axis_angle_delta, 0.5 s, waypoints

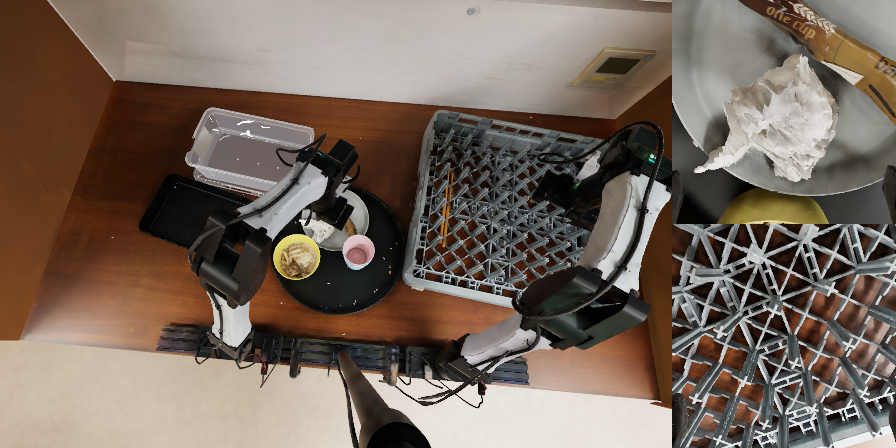R 346 -435 211, 14 -7 -99, -48 -88 0, 92. L 329 80 91, 0 2 -100, -40 -92 -2, 93. Camera 26 31 905, 33 2 -94, 9 -100 1

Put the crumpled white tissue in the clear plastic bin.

right gripper: 9.2
left position: -1.0 0.3 -5.8; rotation: -0.02 0.42 -0.91 4.6; gripper: 8.4
